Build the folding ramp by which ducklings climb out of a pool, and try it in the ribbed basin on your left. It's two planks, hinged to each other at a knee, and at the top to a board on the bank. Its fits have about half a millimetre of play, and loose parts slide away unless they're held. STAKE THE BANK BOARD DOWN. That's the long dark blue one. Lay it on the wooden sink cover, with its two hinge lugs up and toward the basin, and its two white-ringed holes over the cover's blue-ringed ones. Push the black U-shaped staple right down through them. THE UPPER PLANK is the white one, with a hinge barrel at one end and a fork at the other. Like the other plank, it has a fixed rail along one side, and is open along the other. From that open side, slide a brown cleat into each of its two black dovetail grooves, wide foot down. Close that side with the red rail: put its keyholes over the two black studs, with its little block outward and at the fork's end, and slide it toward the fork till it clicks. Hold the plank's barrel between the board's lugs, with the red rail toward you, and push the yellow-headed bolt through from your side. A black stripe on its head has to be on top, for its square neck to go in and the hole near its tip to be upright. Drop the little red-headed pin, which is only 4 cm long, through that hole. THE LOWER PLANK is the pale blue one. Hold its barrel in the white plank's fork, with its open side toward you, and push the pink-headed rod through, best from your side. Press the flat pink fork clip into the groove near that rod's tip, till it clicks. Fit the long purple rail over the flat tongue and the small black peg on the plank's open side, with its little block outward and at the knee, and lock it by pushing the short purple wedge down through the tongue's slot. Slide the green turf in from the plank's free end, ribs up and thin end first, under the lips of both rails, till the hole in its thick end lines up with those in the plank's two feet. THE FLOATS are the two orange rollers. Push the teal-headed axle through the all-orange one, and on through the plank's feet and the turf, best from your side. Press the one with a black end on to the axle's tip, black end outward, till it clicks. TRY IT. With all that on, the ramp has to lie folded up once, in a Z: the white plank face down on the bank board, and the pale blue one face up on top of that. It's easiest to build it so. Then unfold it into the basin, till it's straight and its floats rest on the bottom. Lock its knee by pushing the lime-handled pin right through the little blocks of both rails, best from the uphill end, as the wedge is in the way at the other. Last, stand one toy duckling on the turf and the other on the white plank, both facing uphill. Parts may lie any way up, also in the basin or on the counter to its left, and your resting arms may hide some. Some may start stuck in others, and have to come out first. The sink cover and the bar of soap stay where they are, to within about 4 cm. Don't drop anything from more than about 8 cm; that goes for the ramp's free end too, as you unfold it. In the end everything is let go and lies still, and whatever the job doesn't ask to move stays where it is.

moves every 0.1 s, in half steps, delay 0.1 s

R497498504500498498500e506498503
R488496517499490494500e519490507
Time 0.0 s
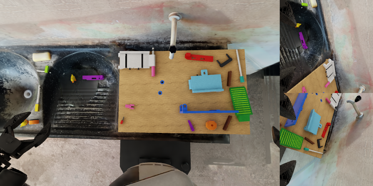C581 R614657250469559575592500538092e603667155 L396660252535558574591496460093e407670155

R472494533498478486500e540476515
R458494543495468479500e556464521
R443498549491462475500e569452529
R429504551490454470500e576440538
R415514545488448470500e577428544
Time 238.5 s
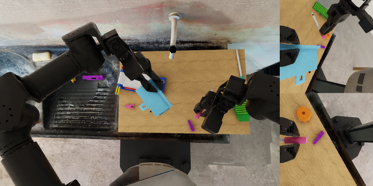C581 R554696252485595473413500550016e628608218 L507668279559565452427519435010e412609250

L332634639455398490491e427584444
L363606587470430496491e449552455
L433550532488470500491e479522479
L485512504498494500491
hold
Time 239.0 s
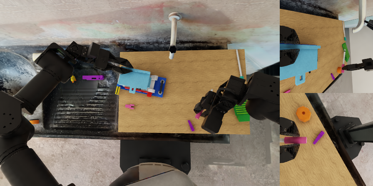C581 R554696252484595473413500550016e628608218 L481689303585550482479501402010e399623241

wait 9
L502502498
L504504499
L504504497500500502491
L504504497
L504502497
L504504499
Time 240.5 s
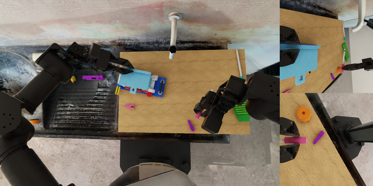C581 R554696252484595473413500550016e628608218 L481689302585550482479501402010e399623240

L504506499
L504506499
L506506499
L506506497
L504506497
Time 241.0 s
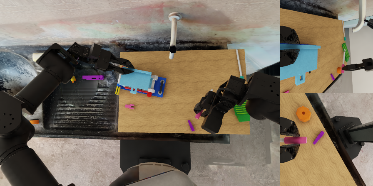C581 R554696252484595473413500550016e628608218 L482690302585550482479501402010e399623240

L502506498
L502504498
L502504498
hold
hold
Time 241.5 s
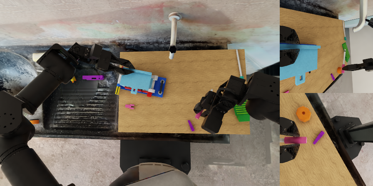C581 R554696252484595473413500550017e628608218 L482691302585550482479501402010e399624241

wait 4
L502502498
L504502499
L504502499
L504504499
L504504499
L504504499
